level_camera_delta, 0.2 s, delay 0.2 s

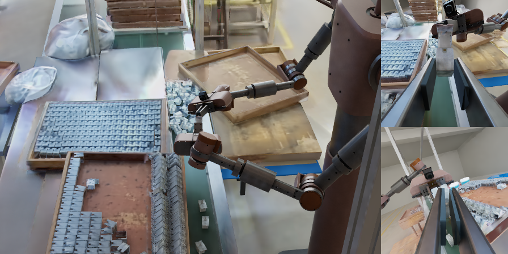R 31 1076 1546, -33 -22 -92, -91 34 25, 4. L 27 1090 1455, 3 35 94, 100 -1 -3, 20. Camera 1312, 0 59 81, 100 0 0

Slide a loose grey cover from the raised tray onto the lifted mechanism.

R499499501500501500496 L501502511505500499494
